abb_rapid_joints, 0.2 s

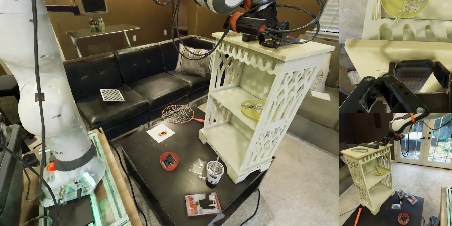R joints 1 5 -12 -110 9 154 -12, 719 -131 755, 62 -5 -78, 8 100 0, 57. Camera 83 -487 912, 41 70 -59, 86 -52 -2
MoveAbsJ [0.9,4.7,-12.0,-109.9,8.9,154.2,-12.2], vmax, fine, tool0;
g_MoveTo 56.6;

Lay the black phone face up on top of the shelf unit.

MoveAbsJ [0.9,4.4,-12.0,-109.9,8.9,154.1,-12.1], vmax, fine, tool0;
g_MoveTo 15.9;
